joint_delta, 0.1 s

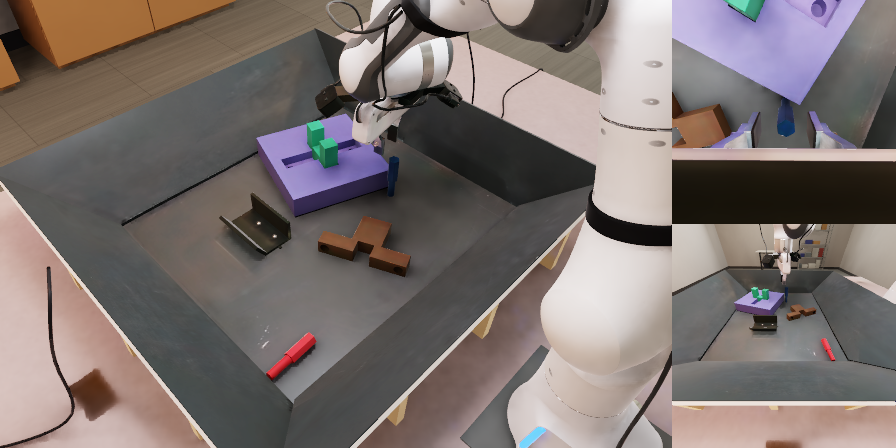R joints -14 21 -7 -121 4 142 13, 540 -205 134, 0 0 -100, 17 -99 0, 44. Camera -19 480 803, 50 -49 -72, -70 -72 0

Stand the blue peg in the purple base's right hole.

R494495502486501514480501
